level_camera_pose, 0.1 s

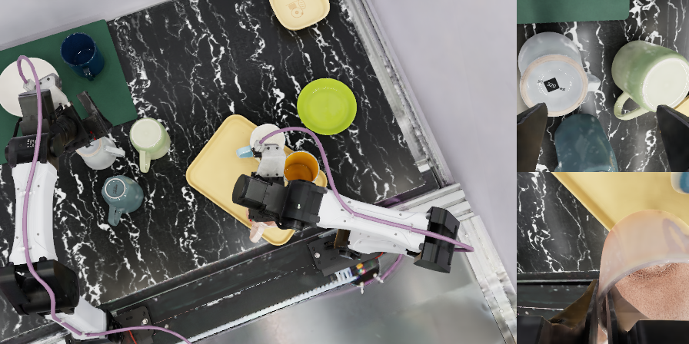R -11 1158 170, -33 90 29, 94 32 11, 6. L -377 1143 341, 9 84 53, 90 -30 32, 88. Camera 1306, 0 98 21, 100 0 0
R497790293467590529594532511006 L406786335509584553590470532088

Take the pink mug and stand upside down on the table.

R481772295434569529575559529000 L414775335539569561573436525089
